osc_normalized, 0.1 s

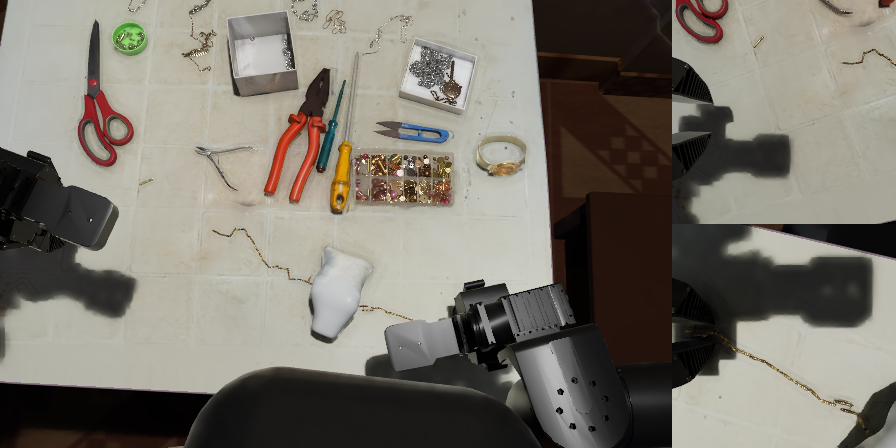R 205 -162 13, 0 1 -100, 96 28 0, 14. L 296 341 127, -1 1 -100, -95 31 1, 24. Camera 144 7 863, 22 1 -97, 5 -100 0

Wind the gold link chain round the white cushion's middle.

[0.000, 0.000, 0.000, -0.007, -0.005, 0.001, 0.86, 0.000, 0.000, 0.000, 0.000, 0.000, 0.000, 0.48]
